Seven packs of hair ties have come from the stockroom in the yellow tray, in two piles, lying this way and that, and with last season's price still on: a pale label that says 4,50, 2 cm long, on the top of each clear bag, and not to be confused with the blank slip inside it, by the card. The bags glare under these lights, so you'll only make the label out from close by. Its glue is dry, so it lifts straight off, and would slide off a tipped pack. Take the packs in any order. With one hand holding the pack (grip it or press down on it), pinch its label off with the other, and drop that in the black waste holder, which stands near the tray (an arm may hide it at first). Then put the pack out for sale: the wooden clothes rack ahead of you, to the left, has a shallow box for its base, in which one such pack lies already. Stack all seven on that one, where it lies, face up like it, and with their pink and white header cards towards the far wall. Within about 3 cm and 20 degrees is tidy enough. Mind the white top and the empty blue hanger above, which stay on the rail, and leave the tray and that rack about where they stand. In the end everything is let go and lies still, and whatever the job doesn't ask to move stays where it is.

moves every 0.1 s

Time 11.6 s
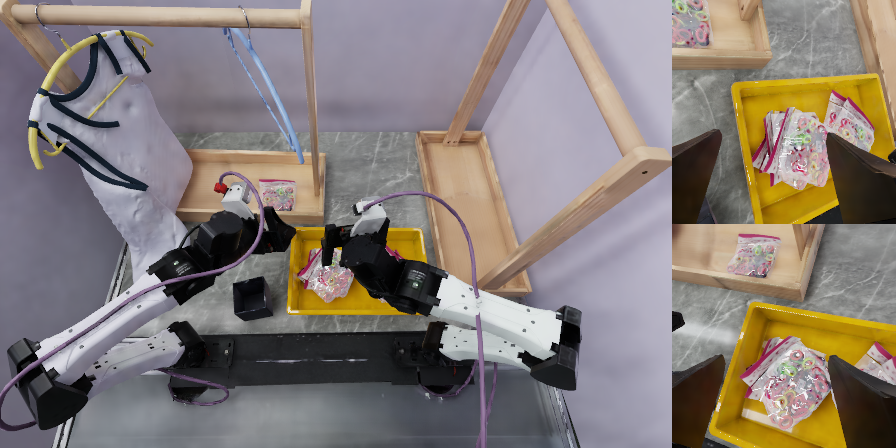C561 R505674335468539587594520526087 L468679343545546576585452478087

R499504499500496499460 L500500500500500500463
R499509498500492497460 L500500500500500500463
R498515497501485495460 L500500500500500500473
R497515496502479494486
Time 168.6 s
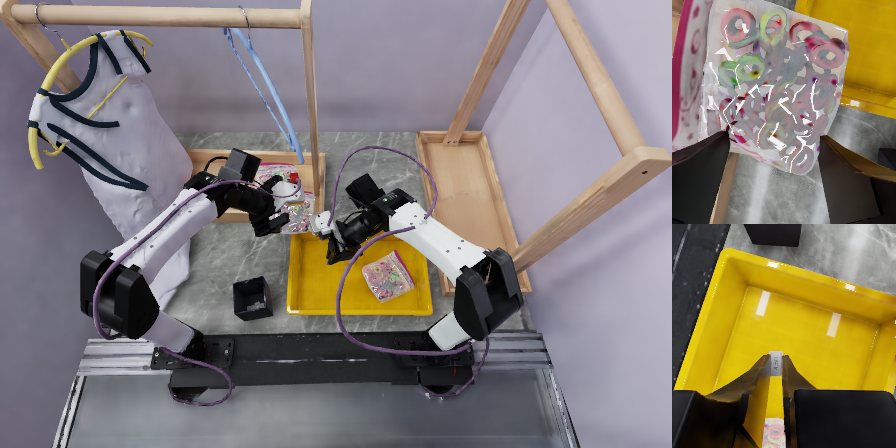C561 R494697327426561471467505594010 L465695363557579521522510403071

R426484479510494490490 L465493571492497502490
R422484482510494491490 L467498569490498503490
R422489480509494491490 L471506561490499502490
R424491477508494491490 L475513552490500502490
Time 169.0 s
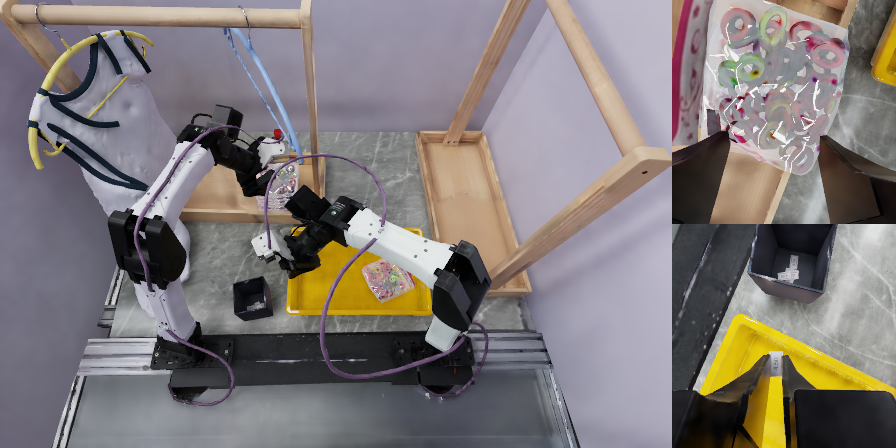C561 R470694317437569466455503589010 L455693389555581522528507404071

R431491476508495491490 L484522528489501502490
R436491477507496493490 L492527512490502501490
R453492484506498494490 L497525498491502501490
R466494489505500496490 L500519497493502501490
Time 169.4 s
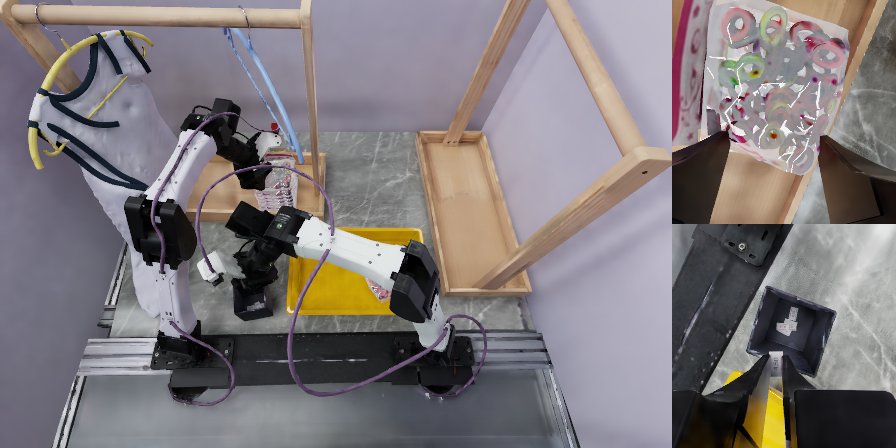C561 R450692309445575463448503585010 L452698394553583517528501404071

R482496497504502497490 L500514498494501500490
R490495502504502499490 L500514499495501500490
R493494504504502501490 L500512499495501500490
R492494504504501502490 L500510500496501500490
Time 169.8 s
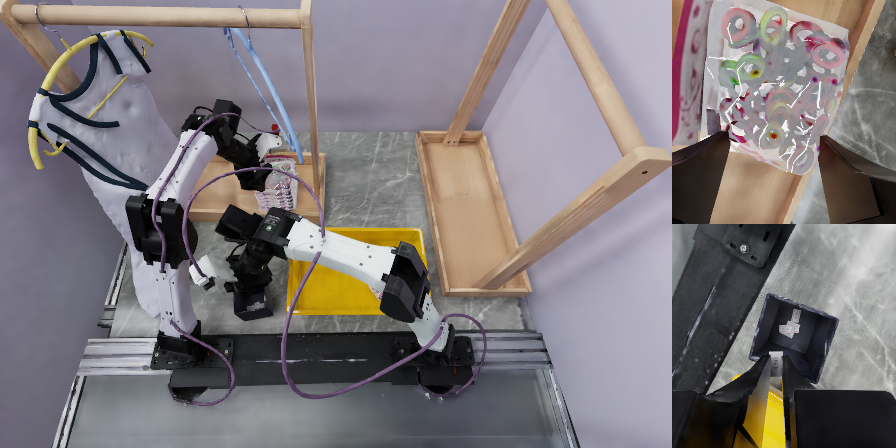C561 R449693308448578464448505586010 L452699394553583515528500404071

R491494504504501503490 L500510500496501500490
R490494504504501503490 L500510500496501500490
R490494503503501503490 L499508501497501500490
R492496502503500503490 L499503501
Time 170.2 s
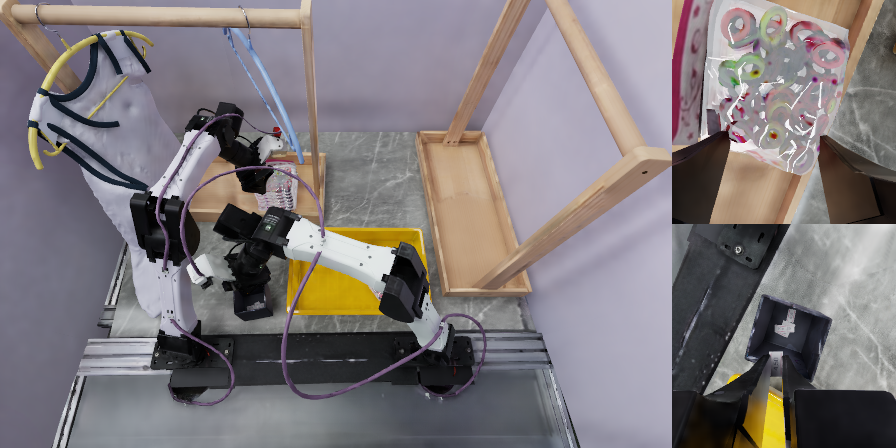C561 R448691308447578466449503586010 L452702394553584511527496404071

R494498501 L499497501
R496500501 L499497500
R498500501 L499497500
L500498501
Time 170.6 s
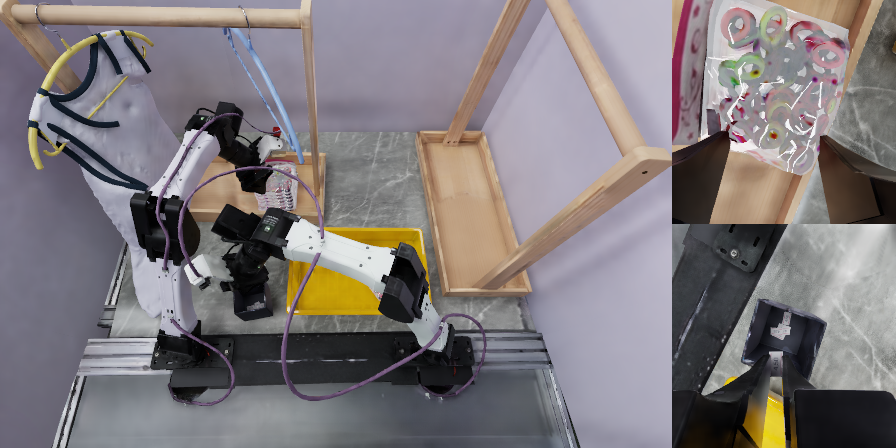C561 R447691309446578468449501586010 L452702394553584511527496404071

L500498501
L500498501
L500498501
hold
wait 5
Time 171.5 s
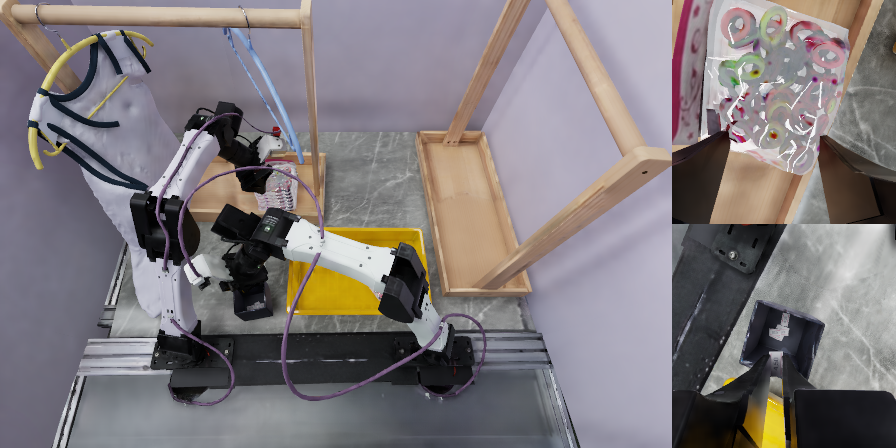C561 R447691309446577468449500586010 L452702394553584511527496404071

R501501499499500499525 L500498500500500500515
R501500499499500500525 L500498500500500500515
R501500500499500500523 L500499500500500500513
hold
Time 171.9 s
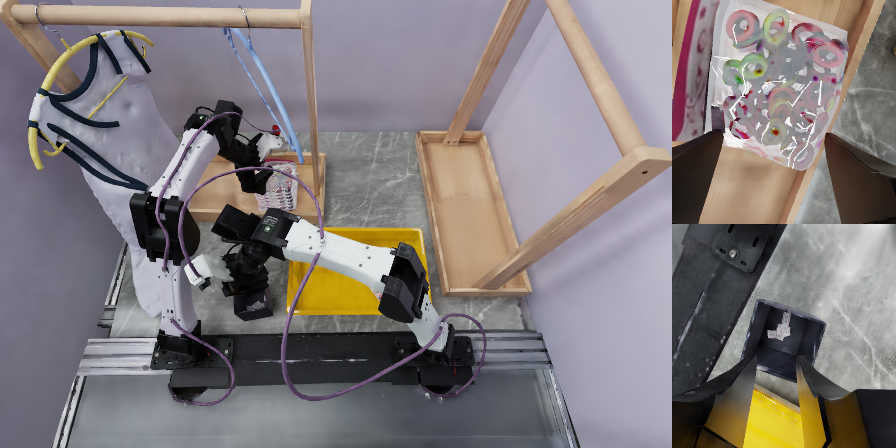C561 R447692309446578468449501586034 L452701394554583512527497404085

L499502498
L499502498
L500502498
L500502498
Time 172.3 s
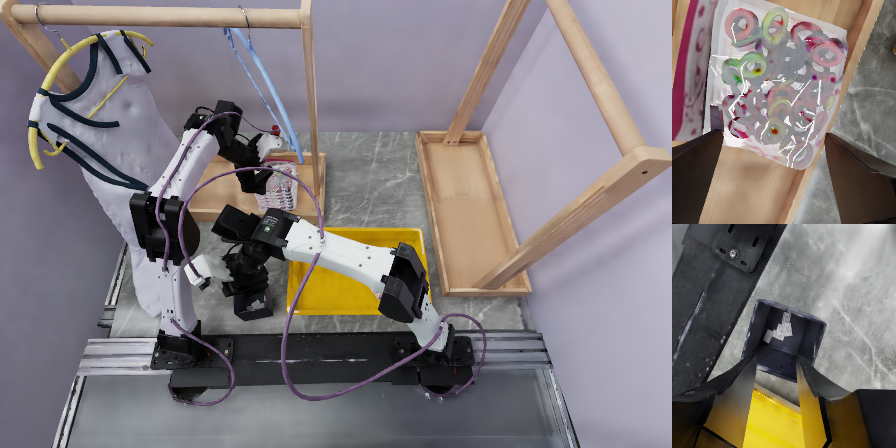C561 R447692309446578468449501586034 L452701394554584512527497404085

L500502499
R512494502500503501500 L500497499501500500500
R524489504500506501500 L500492499502500500500
R545478508501513502500 L501475495506503501500
R557459515503519506500 L502457492510506502500
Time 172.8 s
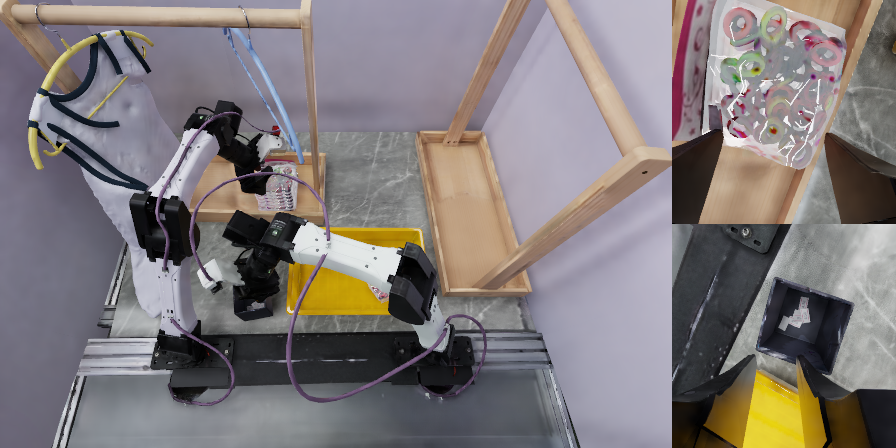C561 R456695307449579467453506588034 L452701394554584511526496404085

R567449521505525509500 L509449474514514505500
R570451524507529510500 L516443458519521508500
R572467524507532508500 L523456441522527510500
R573482524506535505500 L528475432522530511500
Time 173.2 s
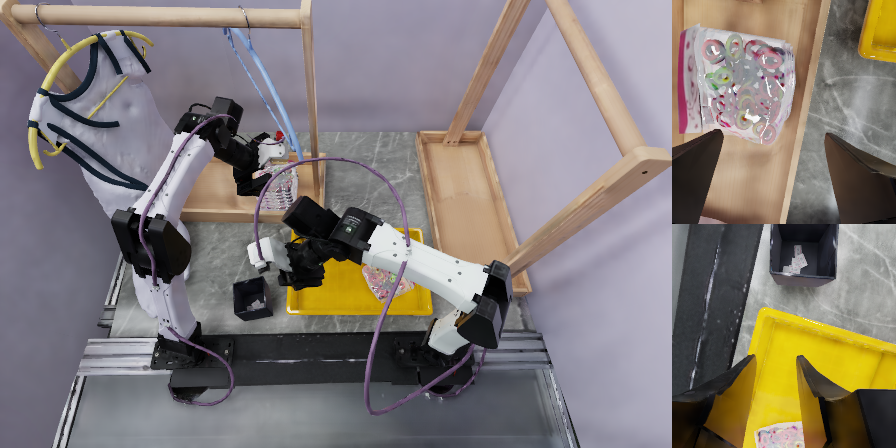C561 R480682311436576485476499597034 L457687380553584513507511401085

R573497525505537504500 L530496438524531509500
R574504526505538504500 L532507451526530507500
R573513526506538504500 L539512462528528502500
R572518526507538505500 L546511468529527497500
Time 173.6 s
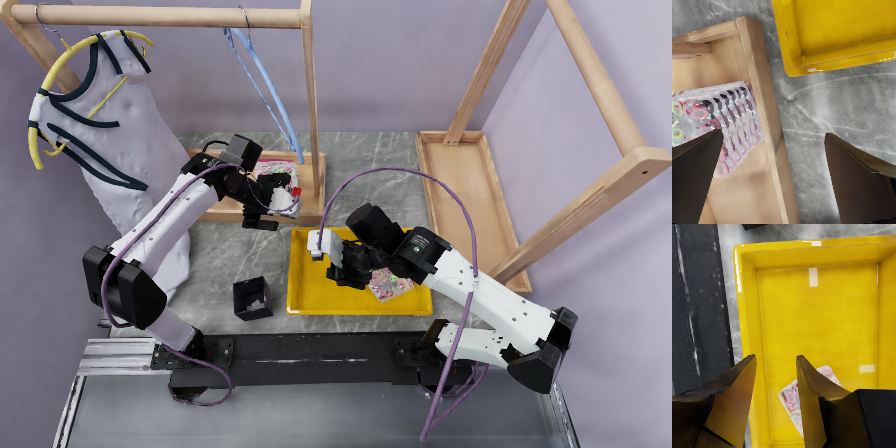C561 R505685315433574510511496599034 L467689358554584510475527407085

R569524525508538504500 L554510473528525492500
R568529525508537504500 L560509476527523488500
R566534525508536503500 L566509479524520485500
R564538525508535503500 L570509480522518482500
